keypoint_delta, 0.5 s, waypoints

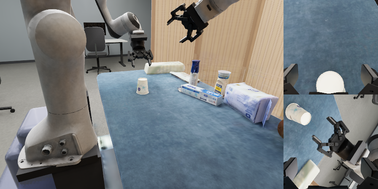R 145 31 762, -56 54 62, -63 -77 10, 85. L 1 212 918, 17 68 -72, -98 4 -20, 85. Camera 375, 0 39 92, 100 0 0

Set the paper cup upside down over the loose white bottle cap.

R500500500503504500498497501 L502500501504499501495500498
